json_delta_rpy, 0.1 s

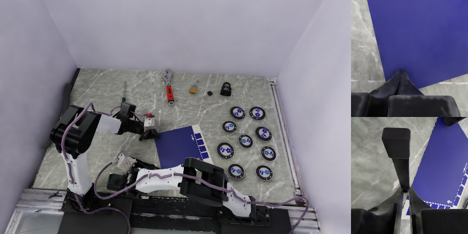R 161 75 37, 76 1 -65, 56 -54 63, 9. L 319 62 20, 2 -92 -40, -100 -2 -1, 0. Camera -133 -42 920, 53 3 -85, 6 -100 1

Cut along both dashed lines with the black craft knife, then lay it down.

{"right": {"position": {"x": 0.1, "y": 4.7, "z": 14.5}, "rotation": {"roll": 2.2, "pitch": -0.4, "yaw": -0.1}, "grip": 0.00}, "left": {"position": {"x": -0.6, "y": 0.4, "z": 0.0}}}
